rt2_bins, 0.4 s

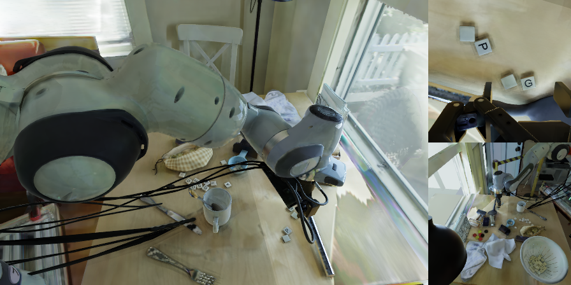R 724 -118 50, 1 0 -100, 17 99 0, 73. Camera 322 -356 694, 36 64 -68, 86 -51 -2

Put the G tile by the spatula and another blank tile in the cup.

0 129 128 115 128 128 128 42
